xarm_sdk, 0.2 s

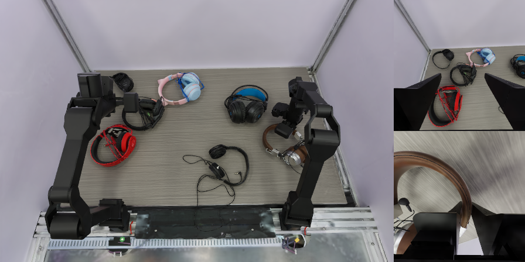R 374 -371 38, -9 -8 -99, 76 -64 -2, 12. L 354 296 298, 78 -3 -63, -4 -100 -1, 86. Camera -171 9 960, 51 2 -86, 0 -100 -2
right.set_servo_cartesian([373.7, -370.5, 37.8, -179.0, 6.7, 50.0])
right.set_gripper_position(122)
left.set_servo_cartesian([353.7, 295.5, 298.4, -179.2, -51.1, -3.0])
left.set_gripper_position(850)

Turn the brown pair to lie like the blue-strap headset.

right.set_servo_cartesian([370.6, -374.3, 38.6, -178.9, 6.6, 46.7])
right.set_gripper_position(0)
left.set_servo_cartesian([353.7, 295.5, 298.4, -179.2, -51.2, -3.0])
